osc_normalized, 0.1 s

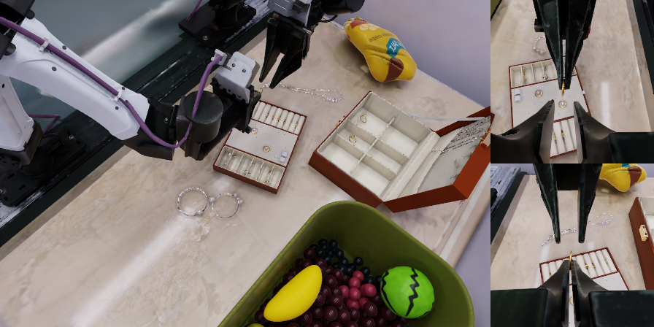R 290 78 149, -8 99 -9, 100 8 1, 2. L 288 121 159, 8 -96 -26, -100 -9 1, 22. Camera 529 -248 645, -28 35 -89, 76 65 2

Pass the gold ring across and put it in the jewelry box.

[0.000, 0.000, 0.000, 0.000, 0.000, 0.000, 1.00, 0.001, -0.022, -0.006, 0.000, 0.000, 0.000, 0.49]
